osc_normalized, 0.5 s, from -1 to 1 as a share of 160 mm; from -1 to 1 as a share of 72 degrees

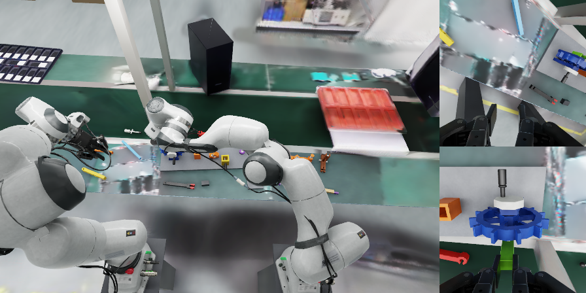R 548 258 161, 24 2 -97, -9 100 0, 18. L 370 501 261, 0 -42 -91, 50 -79 36, 32. Camera -132 6 1185, 53 0 -85, 4 -100 2

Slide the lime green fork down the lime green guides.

[-0.002, 0.004, 0.001, 0.000, 0.000, 0.000, 0.99, -0.005, -0.005, 0.004, 0.000, -0.003, 0.001, 0.28]
